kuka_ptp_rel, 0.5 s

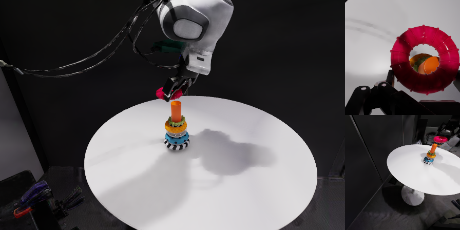R joints 5 30 -17 -93 38 109 57, 654 3 232, -5 47 -88, 99 10 0, 85. Camera 175 -494 537, 60 64 -48, 72 -69 -2

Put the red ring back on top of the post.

PTP_REL {A1 -0.35, A2 1.77, A3 0.10, A4 2.29, A5 0.03, A6 -0.60, A7 0.45}
GRIP(63.5)
